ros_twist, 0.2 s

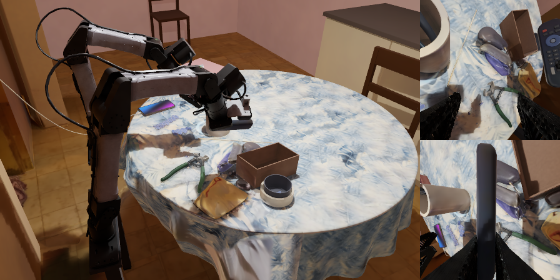R 410 -43 194, 34 45 -83, -10 -86 -50, 19. L 373 126 185, 48 -44 -76, -12 -89 44, 74. Camera 103 -906 770, 24 79 -57, 96 -29 0

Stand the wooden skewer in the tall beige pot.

right_twist: {linear: {x: 0.193, y: -0.082, z: 0.002}, angular: {x: -0.73, y: -0.01, z: 0.09}}
right_gripper: {position: 0.014}
left_twist: {linear: {x: 0.027, y: 0.070, z: -0.156}, angular: {x: 1.21, y: -0.24, z: -0.32}}
left_gripper: {position: 0.064}
